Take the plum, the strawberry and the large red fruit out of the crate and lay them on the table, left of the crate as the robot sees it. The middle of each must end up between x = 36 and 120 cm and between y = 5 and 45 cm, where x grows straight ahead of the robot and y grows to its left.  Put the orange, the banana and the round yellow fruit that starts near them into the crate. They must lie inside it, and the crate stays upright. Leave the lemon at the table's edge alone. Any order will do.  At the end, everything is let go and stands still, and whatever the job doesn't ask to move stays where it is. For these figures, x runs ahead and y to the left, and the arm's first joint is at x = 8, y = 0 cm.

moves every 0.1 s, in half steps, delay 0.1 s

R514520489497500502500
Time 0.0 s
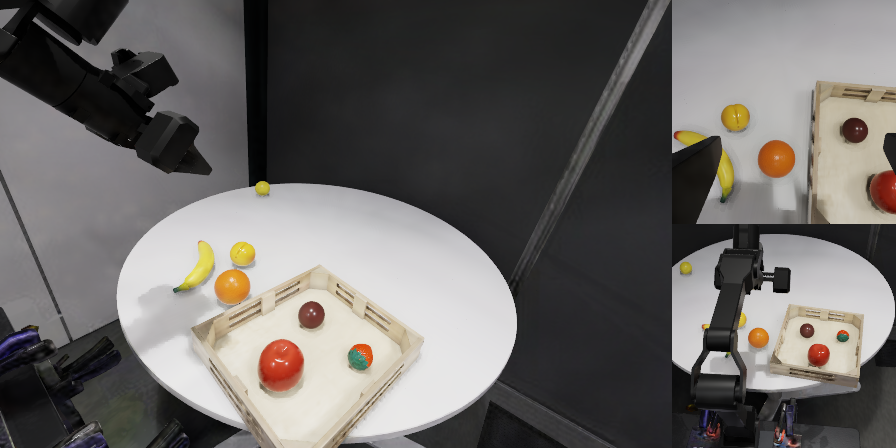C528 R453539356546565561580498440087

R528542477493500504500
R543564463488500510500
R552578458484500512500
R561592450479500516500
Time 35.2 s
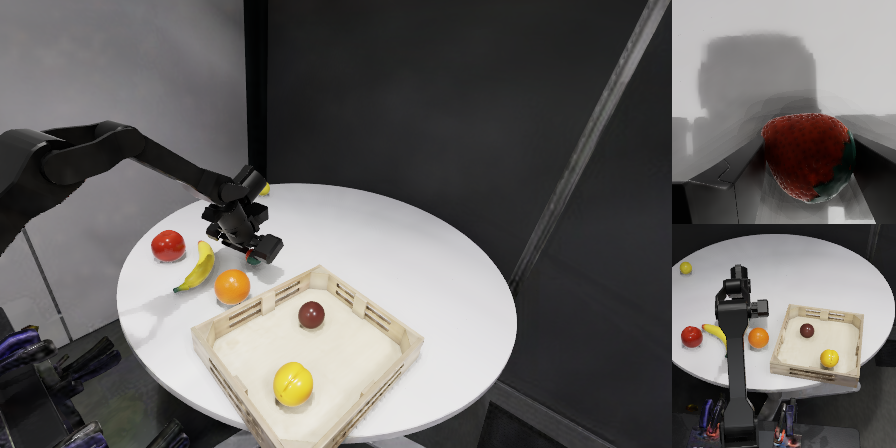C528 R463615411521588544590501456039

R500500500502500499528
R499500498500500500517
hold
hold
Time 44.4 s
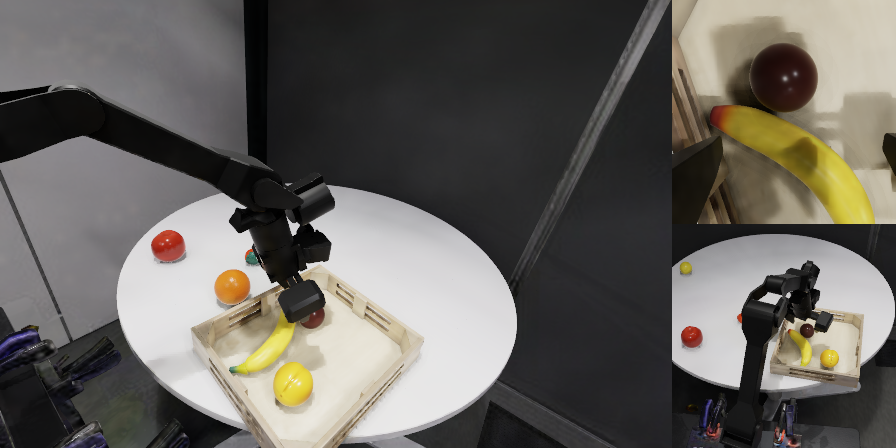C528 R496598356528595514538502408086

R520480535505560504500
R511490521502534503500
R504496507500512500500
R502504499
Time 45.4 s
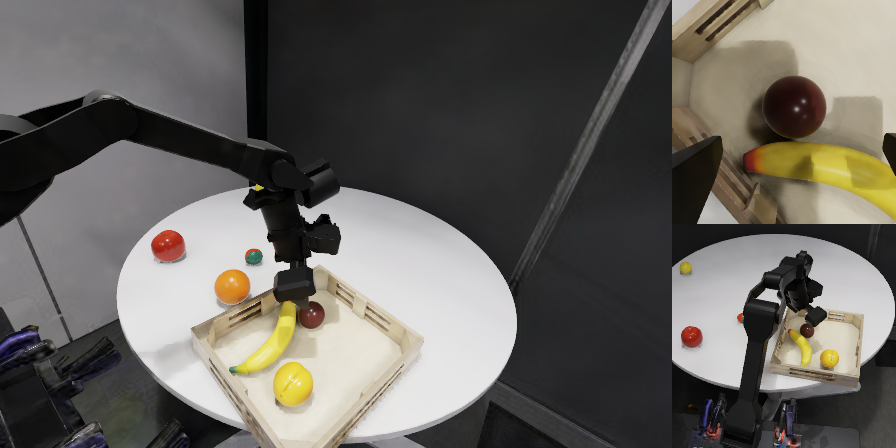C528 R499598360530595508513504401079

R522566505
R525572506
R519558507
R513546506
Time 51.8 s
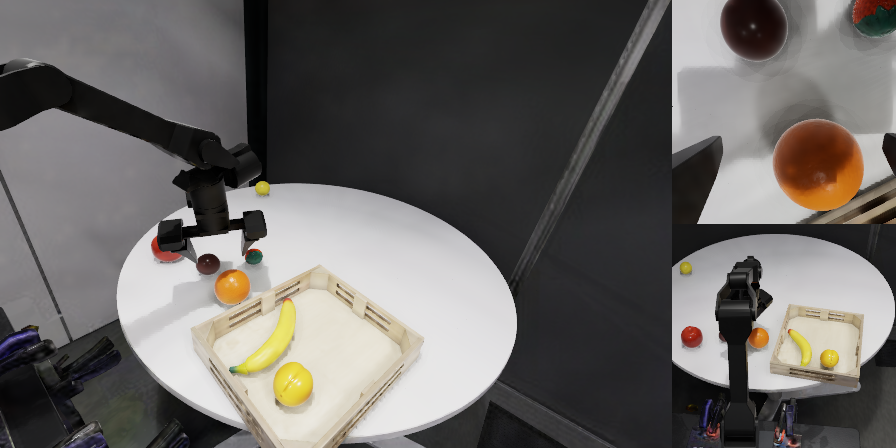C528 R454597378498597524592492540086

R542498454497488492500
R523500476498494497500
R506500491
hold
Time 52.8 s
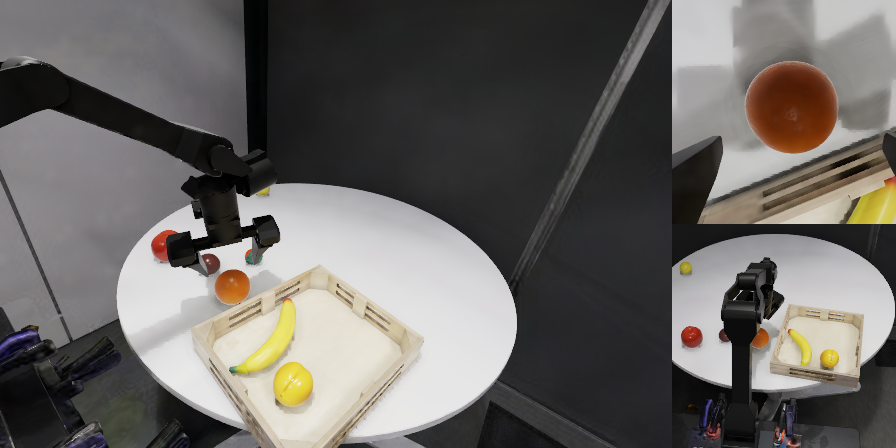C528 R459600373500597523589490545086

R502576518
R501566513
R501550509
R502524506
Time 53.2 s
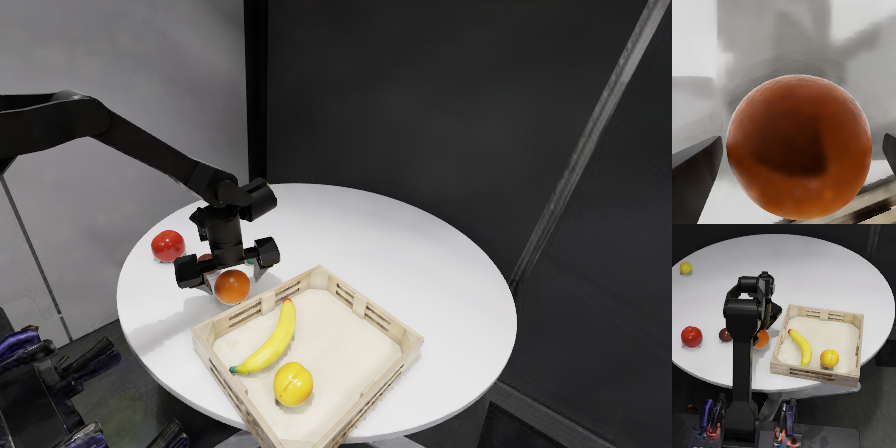C528 R459613376499597523589490545086

R500510500
hold
hold
R502498499500500500474
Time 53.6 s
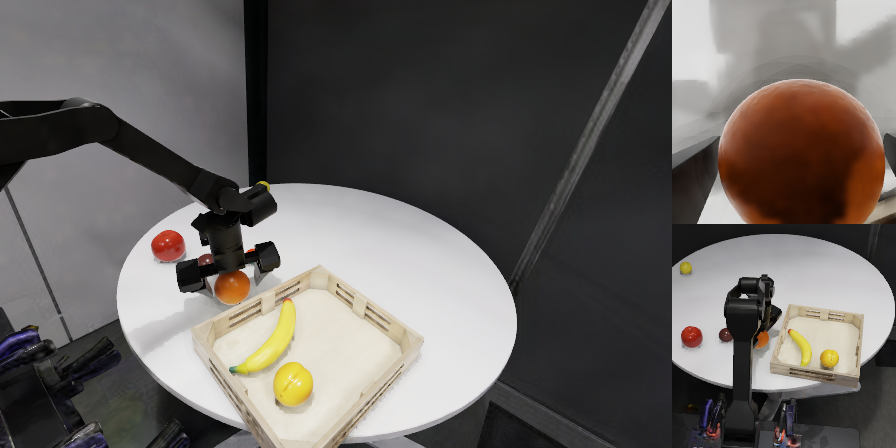C528 R459614376499597523589490545086

R500500500500500500474
R500500500500500500487
hold
hold
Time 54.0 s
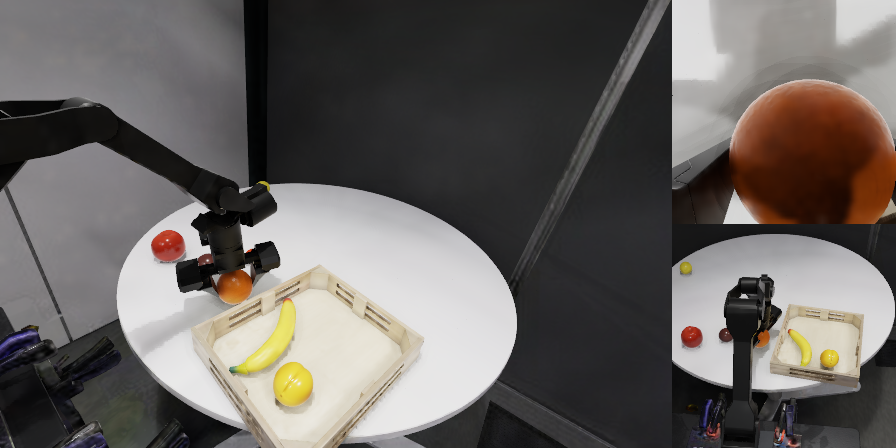C528 R459614376499597523589490545065

hold
R500500500500500500506
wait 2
R501476497500500500490
R502450496
R516426488502506499490
R529418479500510500485
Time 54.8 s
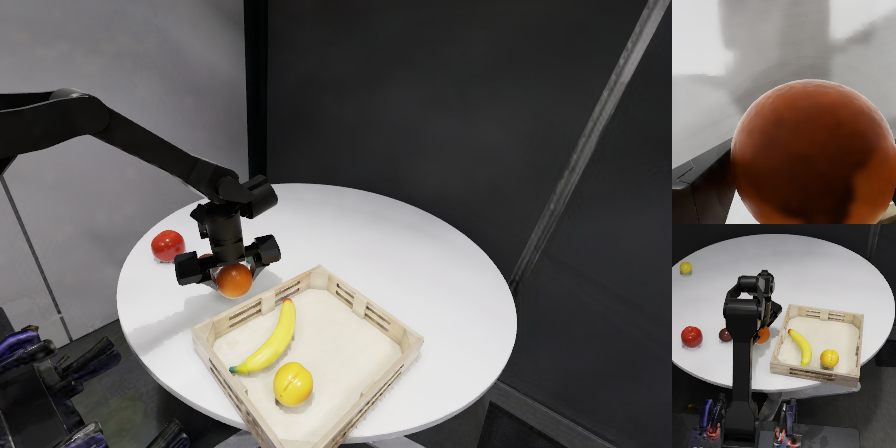C528 R460606375500597523589490544063

R556430462501532502492
R572446452501552502492
R581474449501562502492
R581488452501564502490
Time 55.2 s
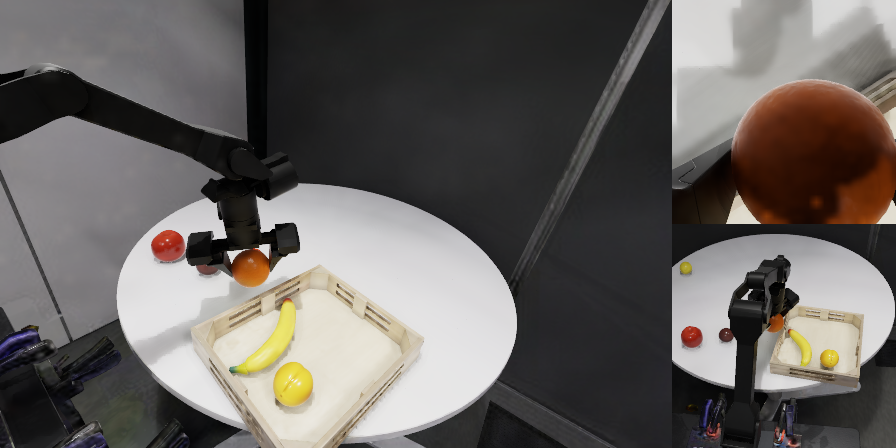C528 R474595367507597522598490515062

R577502454501564502490
R574510453501564502490
R574512456503564501490
R574514456503564501490
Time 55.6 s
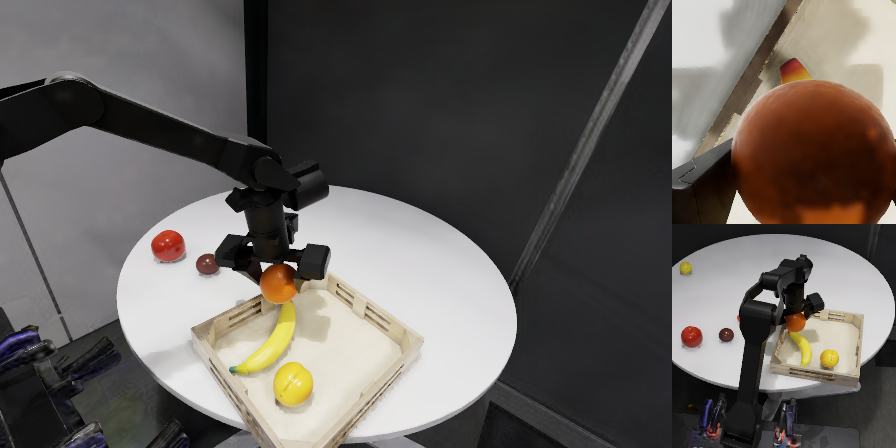C528 R490596358515597518595490471062

R579522453501566502490
R582528451501566502490
R579542453501552502490
R572552457501540502490
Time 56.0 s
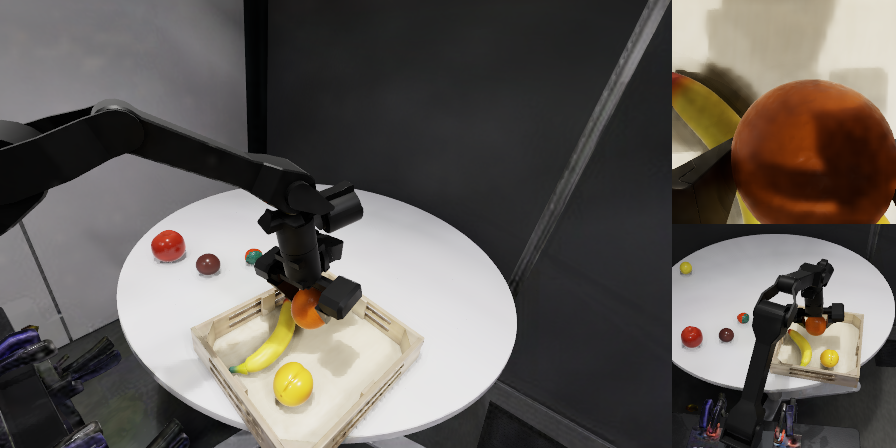C528 R506602348521597510574491433062

R548552472500520500490
R526544488500506500490
R510532496
R503526498
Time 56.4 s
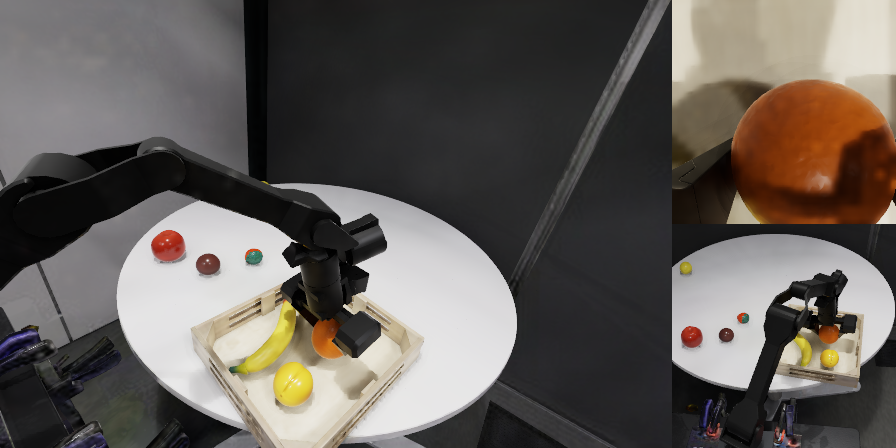C528 R513612344522597508568491428062

R502512499
hold
hold
hold
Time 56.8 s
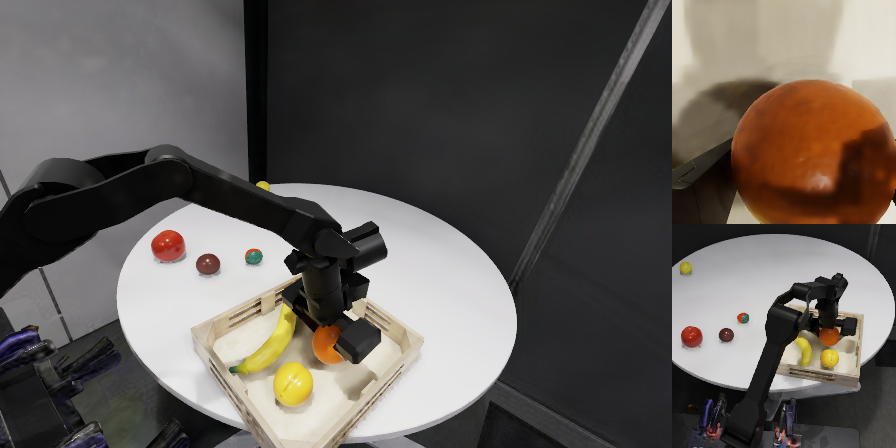C528 R513613344522597508568491427062

hold
R499500498500500500525
R499498498502500499525
R500500500500500500518
hold
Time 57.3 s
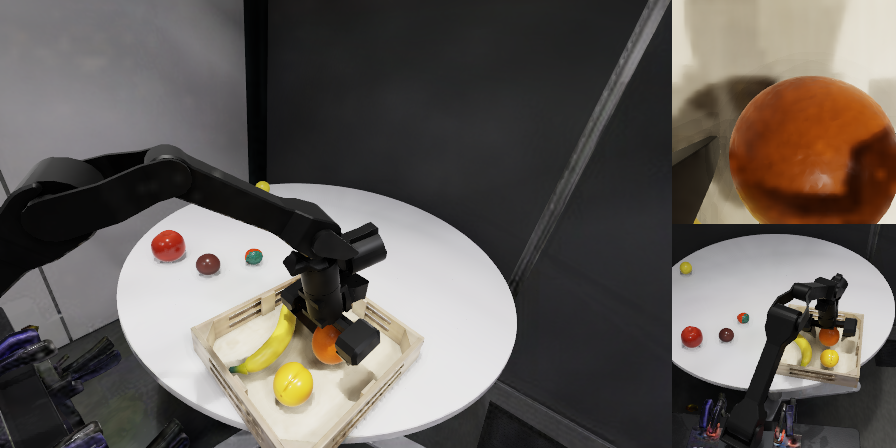C528 R513613344522597508568491427087

hold
hold
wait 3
R493476497
R487456494
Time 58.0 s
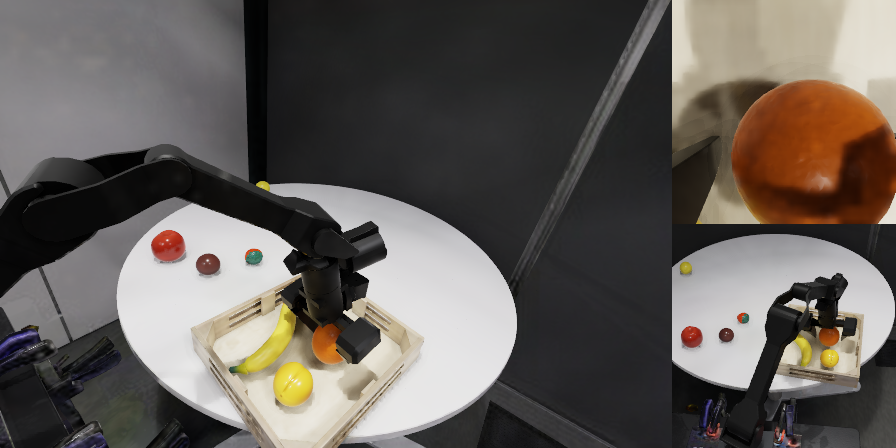C528 R512612344521597508568491428087

R480430491
R477418491
R470406486
R465398482
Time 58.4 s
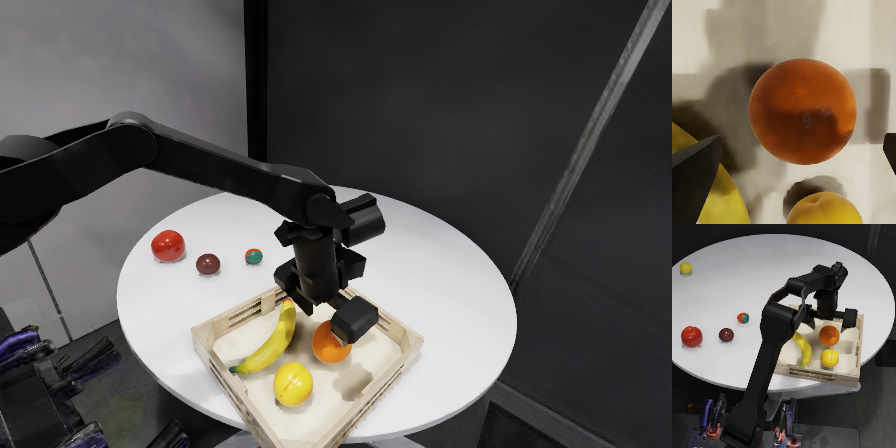C528 R508596342522597508568491428087

R466404484
R469418484
R475436487
R479450489
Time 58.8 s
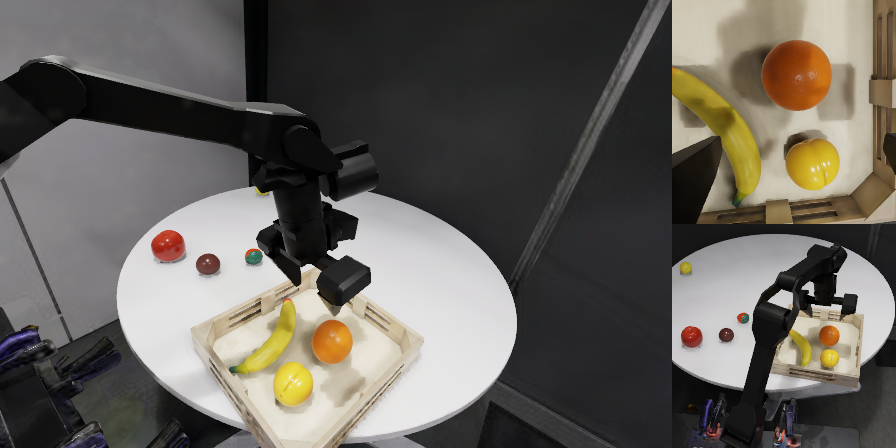C528 R502579339522597508569491428087

R491474494
R499490498
hold
hold
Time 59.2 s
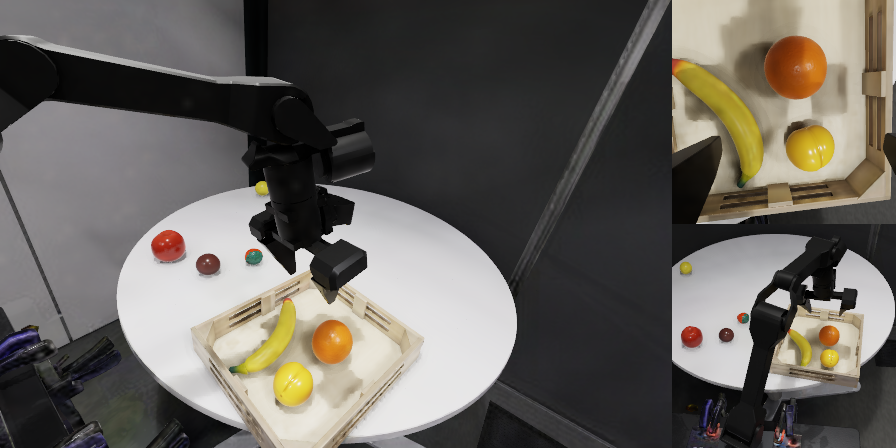C528 R501576339522597509569491428087

hold
hold
hold
hold
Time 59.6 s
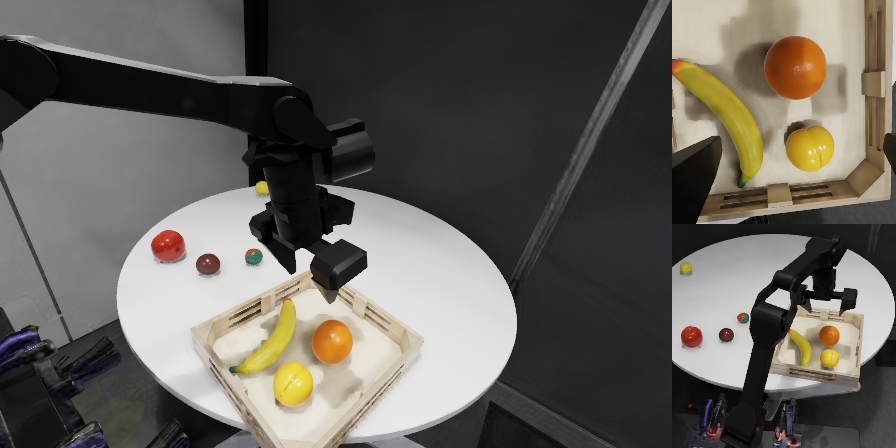C528 R501575339522597508569491428087

hold
hold
hold
hold
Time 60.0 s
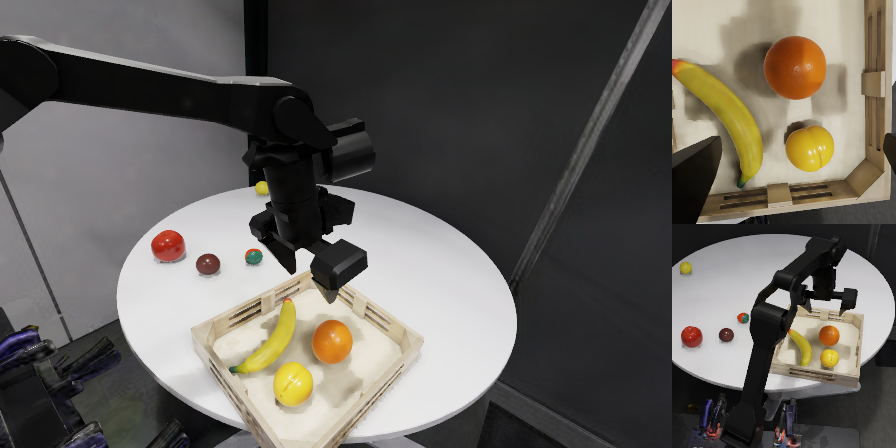C528 R501576339522597508569491428087

hold
hold
hold
hold
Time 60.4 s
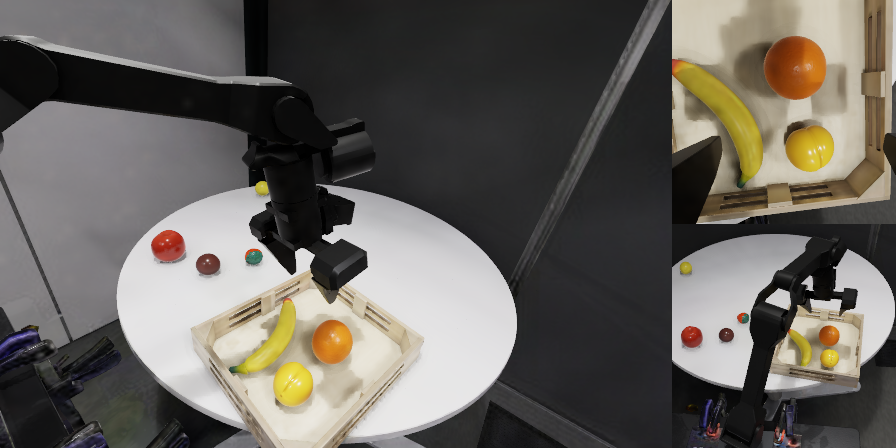C528 R501576339522597508569491428087

done
